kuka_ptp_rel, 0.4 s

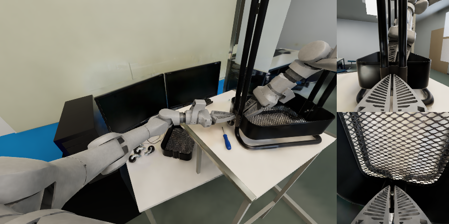R joints 61 -39 -141 -61 -123 -21 -60, 644 -176 106, 9 51 -85, -95 -21 -23, 9. L joints 7 23 55 -54 -45 -13 -53, 639 -131 105, 22 -97 -7, -98 -22 0, 3. Base. Head 13 36. Camera 46 35 547, 79 22 -58, 20 -98 -9

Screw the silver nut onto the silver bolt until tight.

R: PTP_REL {A1 5.17, A2 -2.80, A3 -7.50, A4 -9.18, A5 -2.28, A6 -2.47, A7 11.54}
R: GRIP(10.6)
L: GRIP(3.2)
